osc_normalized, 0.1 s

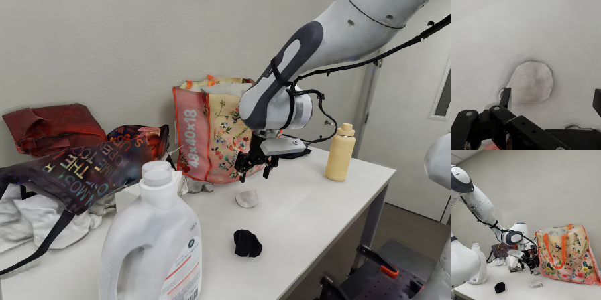R 516 61 114, 15 -1 -99, 17 98 2, 88. Camera 31 576 450, 74 -59 -32, -61 -79 6

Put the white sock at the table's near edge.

[0.019, -0.017, -0.029, 0.003, 0.007, -0.031, -1.00]
